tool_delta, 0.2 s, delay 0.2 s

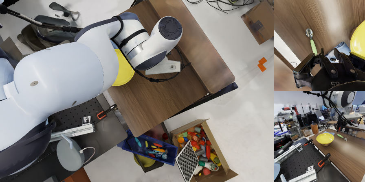R 68 788 274, -7 99 10, -99 -5 -12, 37. Camera 906, 0 99 14, 100 0 0

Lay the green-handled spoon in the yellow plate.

R483469528521504481505
